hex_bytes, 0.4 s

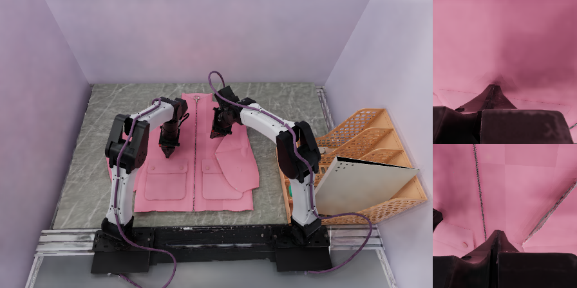R 6 876 570, -39 87 31, 91 41 0, 0. L -176 946 515, -16 98 -7, 99 16 -4, 0. Camera 968, 2 86 51, 100 -2 0

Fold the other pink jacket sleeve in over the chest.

7AA8808F57F97F5802FFF8057476497948777AA8A9
